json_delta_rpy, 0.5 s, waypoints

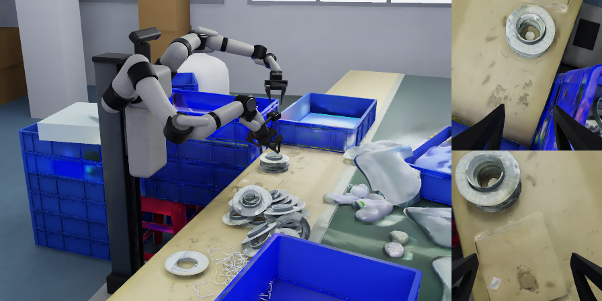R 440 133 141, 17 56 -81, 93 -36 -5, 88. L 379 457 238, 13 -45 -88, -96 -28 0, 44. Camera 921 -1651 801, -32 88 -34, 94 35 0

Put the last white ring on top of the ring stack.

{"right": {"position": {"x": 21.4, "y": -214.6, "z": 17.8}, "rotation": {"roll": 11.6, "pitch": 1.5, "yaw": -0.9}, "grip": 0.99}, "left": {"position": {"x": 0.2, "y": 0.3, "z": 0.0}, "rotation": {"roll": 0.1, "pitch": -0.1, "yaw": 0.0}, "grip": 0.50}}
